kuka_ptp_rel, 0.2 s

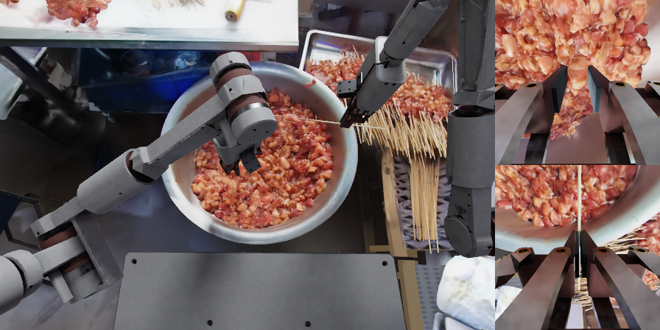R joints 141 -92 -102 -79 10 128 -66, 501 -200 454, 1 0 -100, 99 -14 0, 2. L joints -116 -103 151 -94 -19 117 77, 414 33 402, 0 0 -100, -55 83 0, 24. Camera 215 9 953, 35 2 -94, 0 -100 -2

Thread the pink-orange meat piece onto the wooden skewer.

R: GRIP(0.3)
L: PTP_REL {A1 -1.10, A2 0.97, A3 -6.52, A4 -1.09, A5 1.11, A6 2.80, A7 -6.72}
L: GRIP(17.4)
